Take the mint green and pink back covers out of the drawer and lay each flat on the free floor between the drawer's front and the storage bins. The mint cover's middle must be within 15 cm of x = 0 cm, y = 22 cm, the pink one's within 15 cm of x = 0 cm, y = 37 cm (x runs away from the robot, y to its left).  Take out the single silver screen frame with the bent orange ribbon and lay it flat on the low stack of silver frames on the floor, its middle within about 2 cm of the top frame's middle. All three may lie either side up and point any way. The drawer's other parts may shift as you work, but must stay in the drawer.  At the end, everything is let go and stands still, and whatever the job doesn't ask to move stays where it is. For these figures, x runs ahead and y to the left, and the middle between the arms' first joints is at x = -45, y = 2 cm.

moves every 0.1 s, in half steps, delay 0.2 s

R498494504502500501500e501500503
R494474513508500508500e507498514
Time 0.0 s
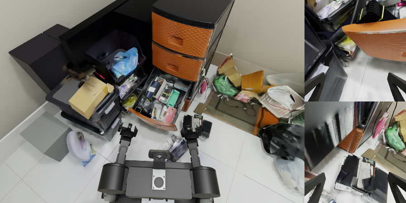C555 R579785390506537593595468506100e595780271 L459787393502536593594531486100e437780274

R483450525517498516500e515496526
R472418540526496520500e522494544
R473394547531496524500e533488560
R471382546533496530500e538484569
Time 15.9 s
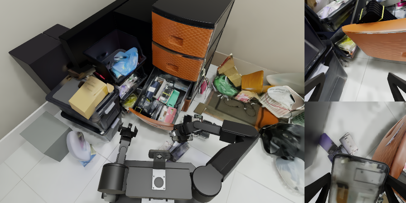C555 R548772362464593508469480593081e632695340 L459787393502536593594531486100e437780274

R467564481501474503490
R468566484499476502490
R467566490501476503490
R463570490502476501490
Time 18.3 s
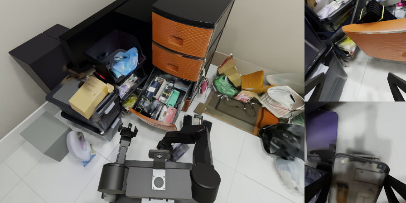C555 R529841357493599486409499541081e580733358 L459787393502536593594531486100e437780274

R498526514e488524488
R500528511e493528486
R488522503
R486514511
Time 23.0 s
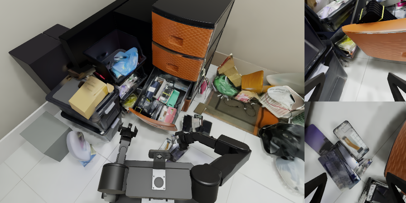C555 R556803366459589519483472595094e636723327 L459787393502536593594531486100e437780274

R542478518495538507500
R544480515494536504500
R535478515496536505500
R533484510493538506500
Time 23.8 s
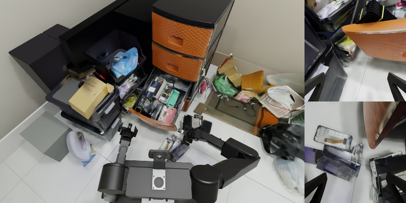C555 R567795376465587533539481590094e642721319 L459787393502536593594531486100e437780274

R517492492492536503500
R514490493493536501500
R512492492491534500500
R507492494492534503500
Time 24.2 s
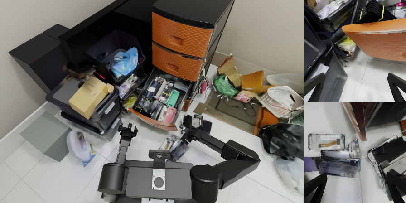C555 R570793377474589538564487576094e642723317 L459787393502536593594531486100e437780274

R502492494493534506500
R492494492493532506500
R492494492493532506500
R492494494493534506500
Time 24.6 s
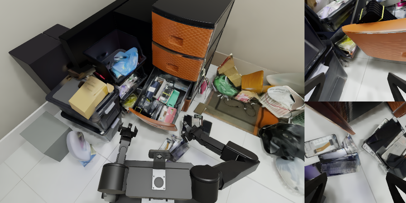C555 R574791378485591540583490555094e642726316 L459787393502536593594531486100e437780274

R494494493491534505500
R490494493493532506500
R492494494493532506500
R492498492493532506500
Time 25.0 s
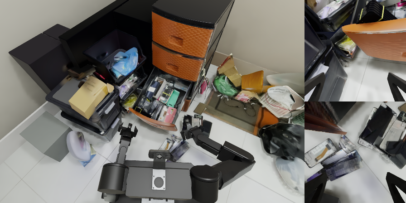C555 R575790379492592539594494533094e639730318 L459787393502536593594531486100e437780274

R493498495494534504500
R493498495494534504500
R491498496496534505500
R494496499497534503500
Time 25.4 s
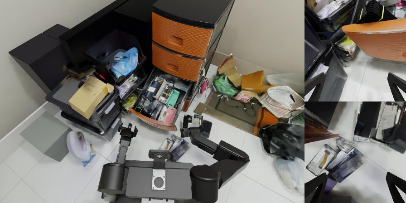C555 R576790379501594534600498503094e634735321 L459787393502536593594531486100e437780274

R494496499494534504500
R495496502497534503500
R499496506500520500500
R497500503e495490515
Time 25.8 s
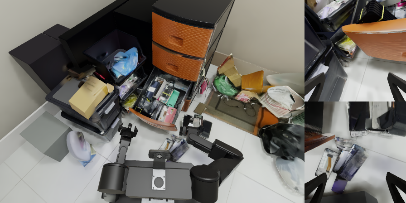C555 R575789378507595530597501475094e630738325 L459787393502536593594531486100e437780274

Re502488510
R504496502
R506498501
R506498501
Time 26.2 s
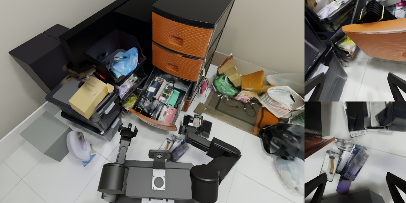C555 R574789378507595529596501473094e628738327 L459787393502536593594531486100e437780274

R505500498
hold
hold
hold
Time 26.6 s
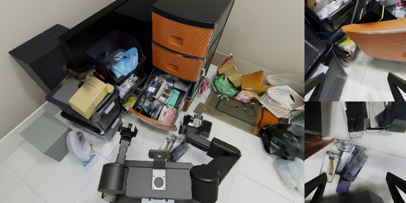C555 R574789378508595530597501474094e628737327 L459787393502536593594531486100e436780275

L505492504503502499500e498500506
L521470516508504492500e491498520
L543440532517508486500e484494543
L569404547525516483500e472490571
L582378551529520478500e461482590
L594364545532524477500e455472603
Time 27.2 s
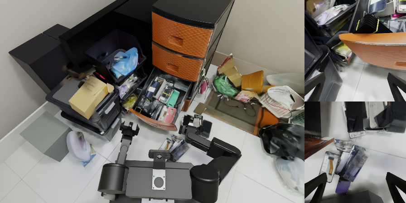C555 R575789379508595530596500474094e628737327 L466779398509529595597521485100e434779282

L604364532528528475500e454462611
L606372518522528475500e452450615
L601386504516530474500e452438616
L595408493509530480500e450426616
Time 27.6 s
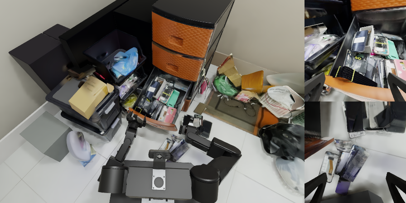C555 R575789378508595530596500474094e628737327 L485754405527508596596502472100e427772302

L578434486501524487500e451416607
L565462480492522492500e452406601
L544488478485518500500e454400587
L518512478482512507500e455396574
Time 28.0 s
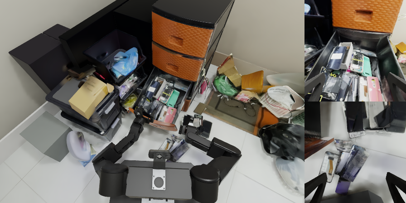C555 R575789378508595530596500474094e628737327 L502741404543504590589486458100e418757323

L494528478479504513500e457398560
L475540478477500518500e462402547
L459544478478496521500e467408536
L444542482481492524500e471416527
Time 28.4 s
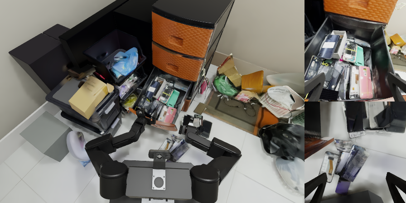C555 R575789378508595530596500474094e628737327 L502748401545523586589482458100e411739336

L443542482482490522500e475428517
L444534484486490518500e480442511
L456522485489494515500e482456505
L467510490495496511500e488472502
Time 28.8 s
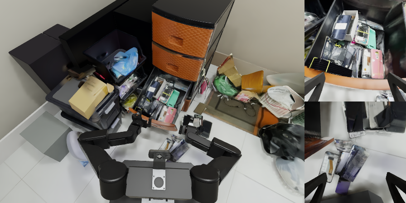C555 R575789378508595530596500474094e628737327 L491757398534541585594489468100e407725341

L485502495e494486499
L493502497
L494500499
L494500499
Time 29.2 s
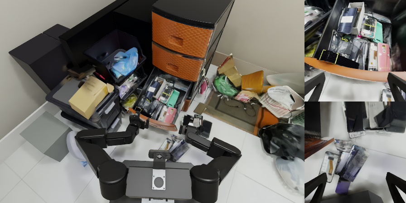C555 R575789378508595530596500474094e628737327 L488759397531544584595493469100e405721341

L494500499
L494498499
L496498498
hold
hold
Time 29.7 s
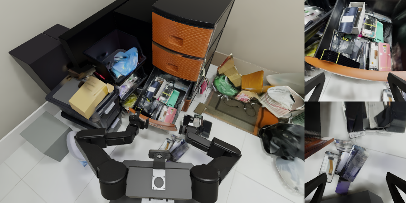C555 R575789378508595530596500474094e628737327 L487759397530544584595493470100e405721341

hold
hold
L522504518492502492476
L544510539487502484476
L556502561491500481489
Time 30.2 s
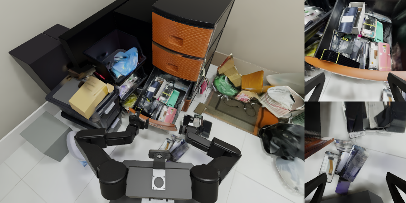C555 R575789378508595530596500474094e628737327 L488760396531546583595492469093e405721342

L568508560487502479477
L564518554486504481476
L558520558486502483487
L558528553482502486477
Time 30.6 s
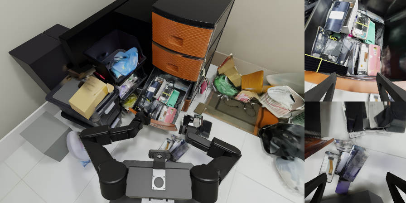C555 R575789378508595530596500474094e628737327 L500760406542549577591476466048e411724346

L563526551482502486477
L563524551482504486488
L564526548481504488477
L561530546480504491476
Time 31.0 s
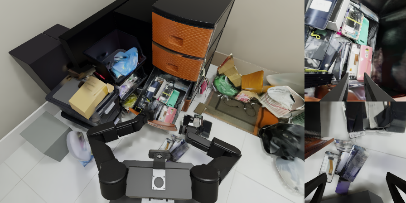C555 R575789378508595530596500474094e628737327 L509765413549554569587464466024e419727350

L565524541482506490490
L563528530480508496500
L562540518478512501500
L555534513484510502500
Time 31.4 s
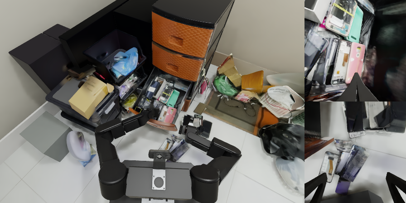C555 R575789378508595530596500474094e628737327 L521772418556560557583454467000e429729355

L551544507482510505500
L555556498478516510500
L545542502485512509500
L542540503489512510500
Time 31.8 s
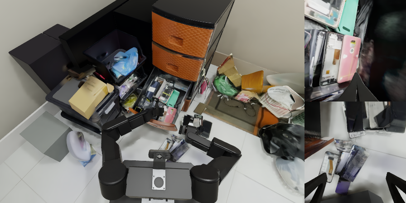C555 R575789378508595530596500474094e628737327 L530779420559568543581451466000e438728359

L539552500485518515500
L541562500483520519500
L539556500488518519500
L523536503494508513500
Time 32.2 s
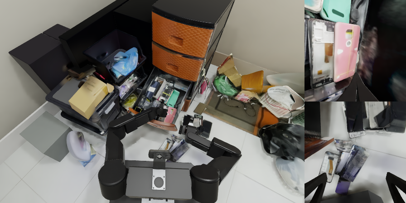C555 R575789378508595530596500474094e628737327 L538790418557578524579454460000e450727363

L514532504494506513500
L516530498494512515500
L524530500496512514500
L525518498497508507500
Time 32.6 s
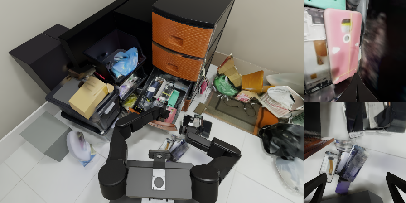C555 R575789378508595530596500474094e628737327 L540797418551585516580460456000e460726364

L516516498497506507500
L509516500498506510500
L514516497498506510500
L522514494498508506500
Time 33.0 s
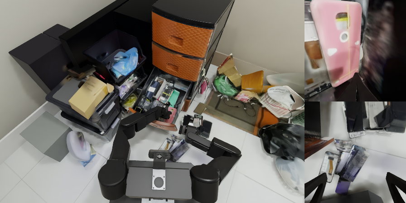C555 R575789378508595530596500474094e628737327 L541801418547588511580463453000e467726365

L521514496499508506500
L515516496499506508500
L515510496498504506500
L514504497
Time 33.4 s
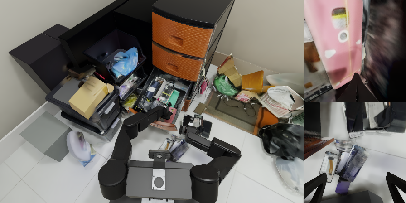C555 R575789378508595530596500474094e628737327 L542803417544589508580465450000e471725365

L514500497
L515500496
L516500494
L516500494
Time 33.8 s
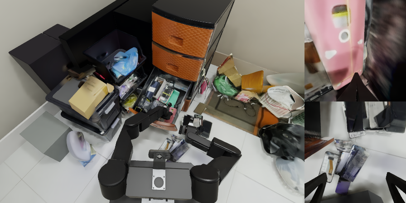C555 R575789378508595530596500474094e628737327 L542804417543590507580466451000e473725364

L513500495
L508500497
hold
hold
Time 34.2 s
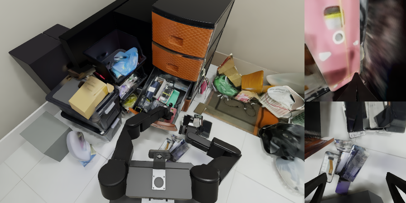C555 R575789378508595530596500474094e628737327 L544804417543590507579466450000e474725364

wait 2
L503514499
L505524498
L504528495
L502532490
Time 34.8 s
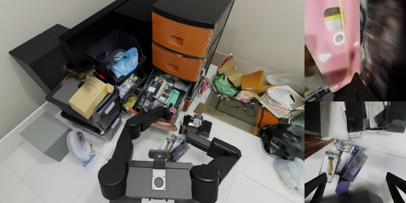C555 R575789378508595530596500474094e628737327 L544805417543590507579467449000e475725364

L500528491
L499524493
L502522494
L504526491
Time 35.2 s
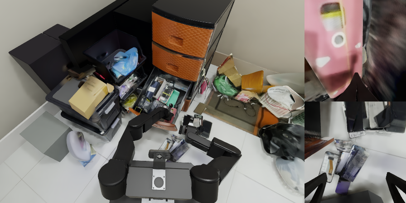C555 R575789378508595530596500474094e628737327 L544808418542590507580467449000e479727363

L504528491
L501520492
L498514495
L498510495
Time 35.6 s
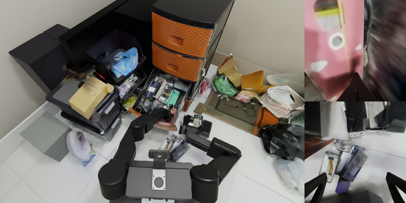C555 R575789378508595530596500474094e628737327 L545811417542590507579467449000e482728362

L501510494
L501508492
L504508491
L504508491
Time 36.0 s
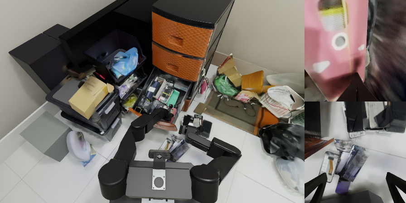C555 R575789378508595530596500474094e628737327 L545811418542590507580467450000e482728362

L502506494
hold
hold
hold
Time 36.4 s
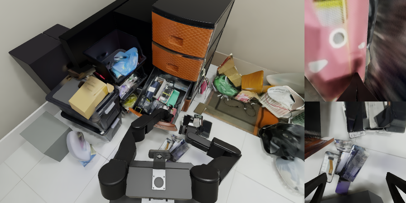C555 R575789378508595530596500474094e628737327 L545812417542590506580466450000e482728362

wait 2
L491508507503498503500
L483516514503498508500
L470518518502496510500
L461518520503492512500
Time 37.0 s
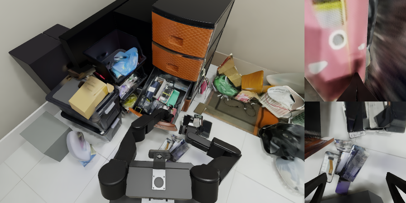C555 R575789378508595530596500474094e628737327 L545813417541591507579468448000e484728362

L446518524503492508500
L431518529503490508500
L416514533503488508500
L403510537503488508500
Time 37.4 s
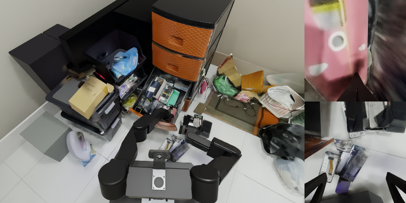C555 R575789378508595530596500474094e628737327 L545813417540591506579469447000e485728362

L388508541502488512500
L382506545503486514500
L378504545505484518500
L375502546507482518500
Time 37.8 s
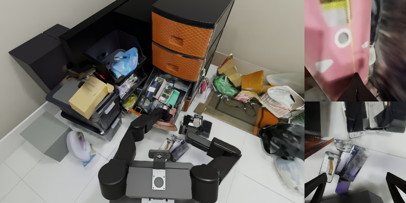C555 R575789378508595530596500474094e628737327 L541812418540591507579470446000e480728363

L379498543505484518500
L380496541505484519500
L390490537505484518500
L400484530504486515500
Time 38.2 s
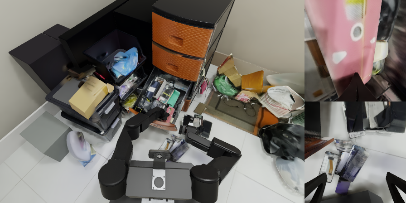C555 R575789378508595530596500474094e628737327 L533810420534593510582476448000e472726364

L421482520502490510500
L450478511502494505500
L502458505517496507533
L542438503533498510533
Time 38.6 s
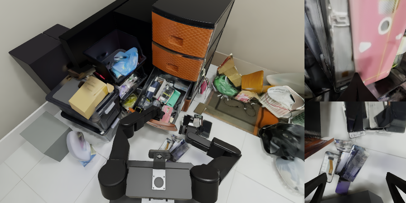C555 R575789378508595530596500474094e628737327 L522809423527595513587482454000e465725365

L559446500534504508540
L548472501527504507539
L533492504520500509527
L523494501511500505511
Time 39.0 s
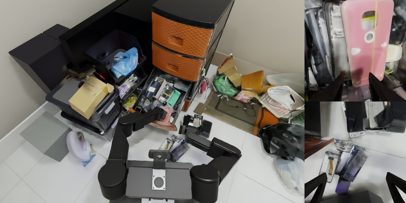C555 R575789378508595530596500474094e628737327 L527802424517592535590500455056e464722366

L522498501508502501534
L512500507512500503534
L510506507511498505520
L514508504508498506500
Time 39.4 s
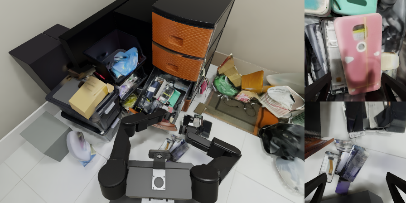C555 R575789378508595530596500474094e628737327 L531800426515589544589507456096e469723366

L510506507508498506500
L506504511511498505500
L500504509507496503500
L497506503
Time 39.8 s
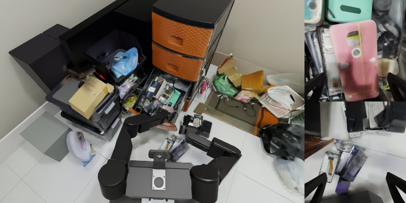C555 R575789378508595530596500474094e628737327 L534801427512586550589512456099e473723365

L496504500
L495502502
L495502502
L495502502
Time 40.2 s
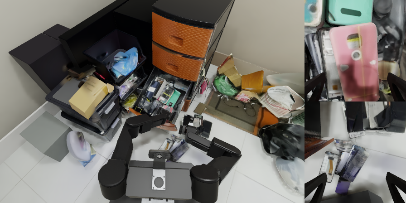C555 R575789378508595530596500474094e628737327 L535802427511585551590514458099e475724365

L495502502
L496502500
hold
L502512501498498504500
L506520501497498507500
L512522498499498508500
L513516501499498506500
L504514506501498507500
L495512511503496508500
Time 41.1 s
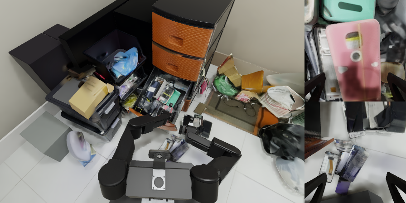C555 R575789378508595530596500474094e628737327 L536805428506586551590518459099e480725363

L497510507
L501510503503498503500
L502510505502498505500
L506508502
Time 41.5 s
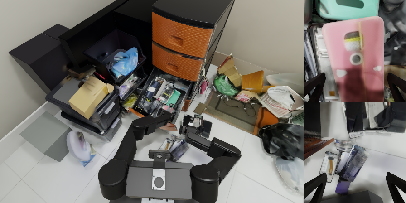C555 R575789378508595530596500474094e628737327 L535808429502585552590521461099e485726362

L504500502
hold
hold
hold
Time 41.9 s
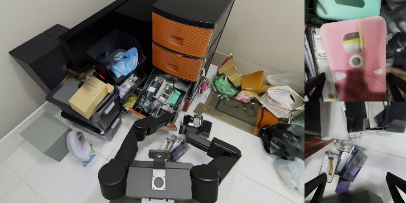C555 R575789378508595530596500474094e628737327 L535809430500585553590523462099e487727361

hold
L503500499500500500462
L503500499500500500462
L503500499500500500476
L503500499500500500481
L503500499500500500481
